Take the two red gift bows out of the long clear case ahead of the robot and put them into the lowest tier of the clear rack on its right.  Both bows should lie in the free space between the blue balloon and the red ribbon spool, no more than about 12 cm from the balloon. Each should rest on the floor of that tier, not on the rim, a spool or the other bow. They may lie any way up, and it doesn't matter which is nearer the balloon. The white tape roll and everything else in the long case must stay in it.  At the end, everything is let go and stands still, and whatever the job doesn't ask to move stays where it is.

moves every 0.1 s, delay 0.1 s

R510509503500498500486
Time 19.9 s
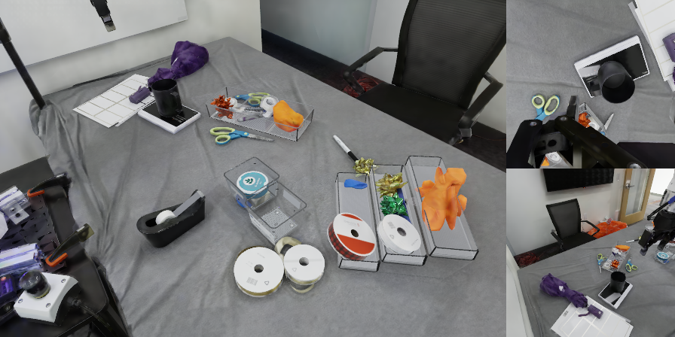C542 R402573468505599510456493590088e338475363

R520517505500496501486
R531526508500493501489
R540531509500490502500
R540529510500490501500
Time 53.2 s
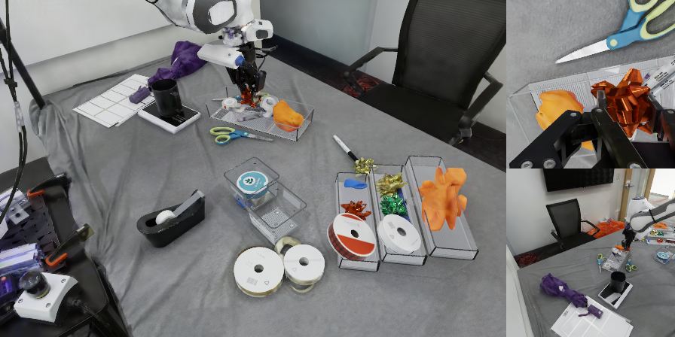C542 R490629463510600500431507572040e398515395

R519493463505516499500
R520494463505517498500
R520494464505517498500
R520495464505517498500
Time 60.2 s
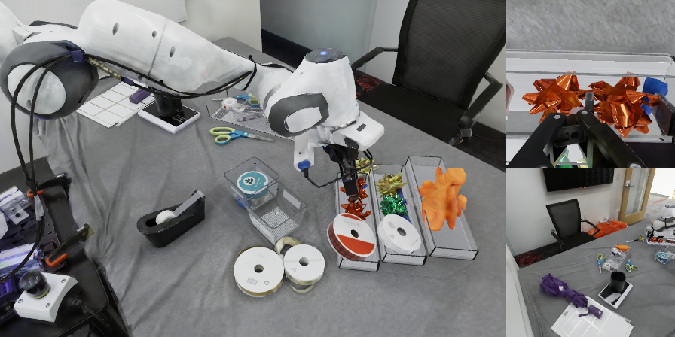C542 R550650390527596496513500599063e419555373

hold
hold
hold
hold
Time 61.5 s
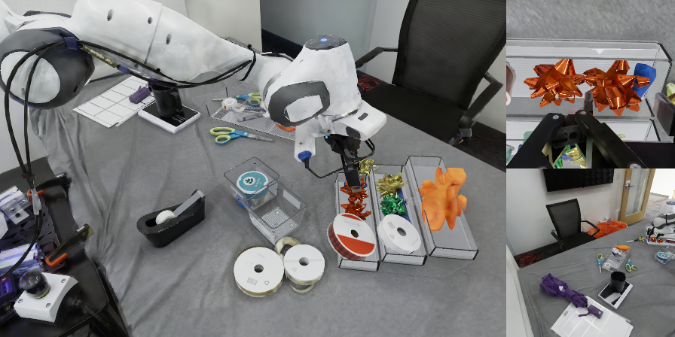C542 R551640392529596497514499599063e418547374

R475450497
R476471495
R478490493498500503500
R482500492498500502500
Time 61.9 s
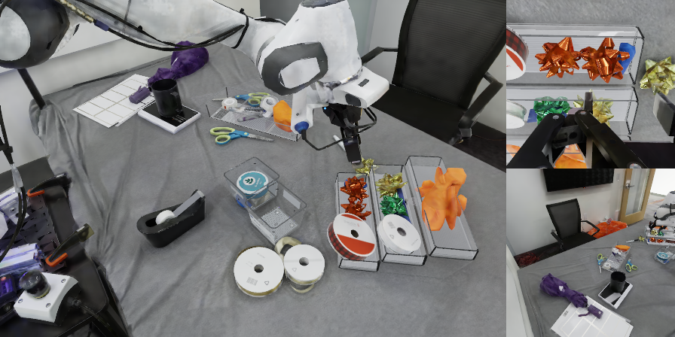C542 R548627393528596498514498599063e416535374

R486502493
R489499494
R491498495
R491502495
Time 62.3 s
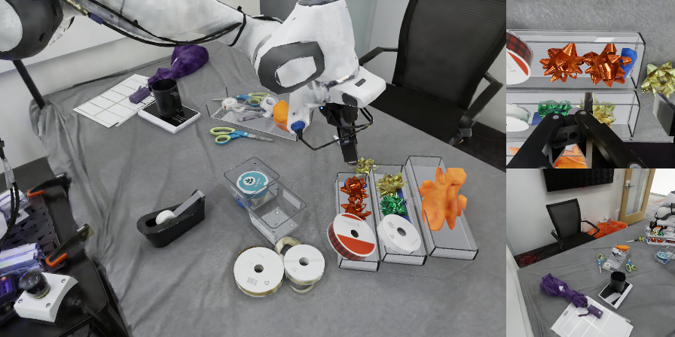C542 R547626392528596498515498599063e415532374

R491507495
R494510496
R497508497
R500505499
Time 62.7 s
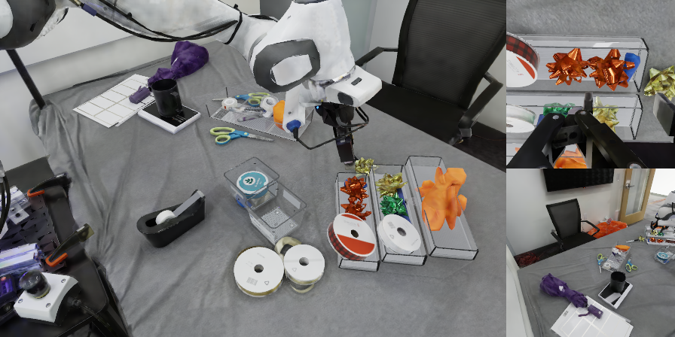C542 R544627391527596496514500599063e414530375

R502501500
R503499501
R503499501
R503499501
R503499501
R503499501
R502499501
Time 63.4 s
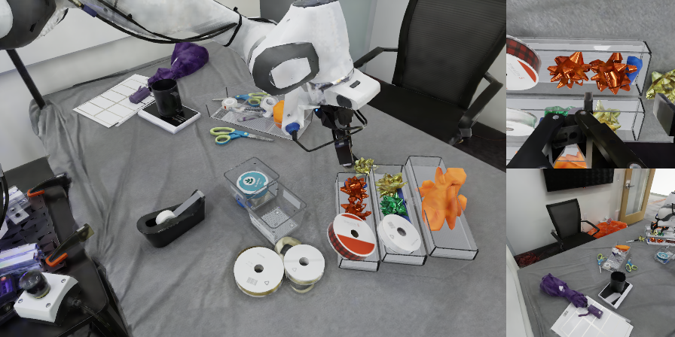C542 R544627391527596496514500599063e414530375

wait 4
R501502500
R501502500
R501502500
R500502500
hold
hold
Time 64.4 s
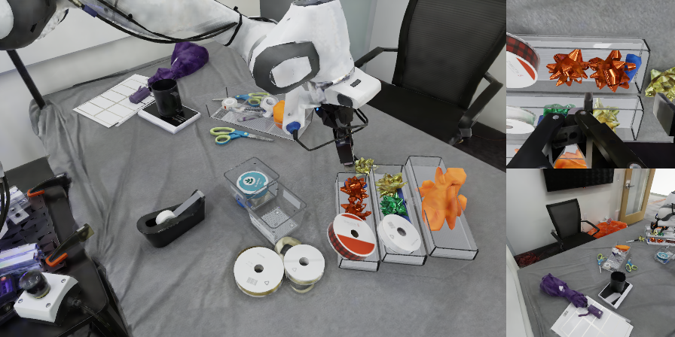C542 R545627391528596496514500599063e414530375

hold
hold
hold
hold
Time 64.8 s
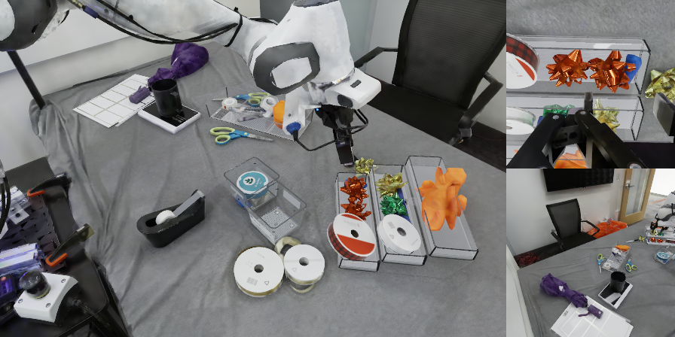C542 R545627391528596496514500599063e414530375

hold
hold
hold
hold
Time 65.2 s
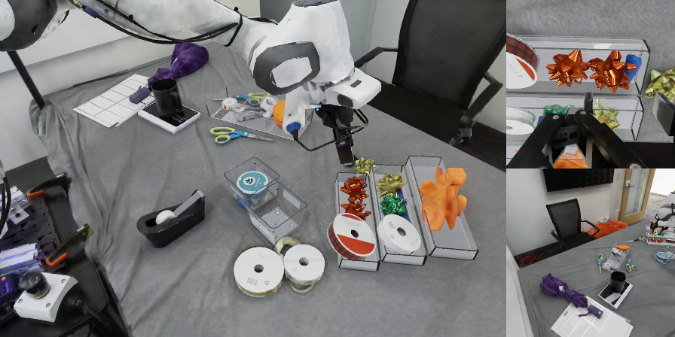C542 R545627391527596496514500599063e414530375

done
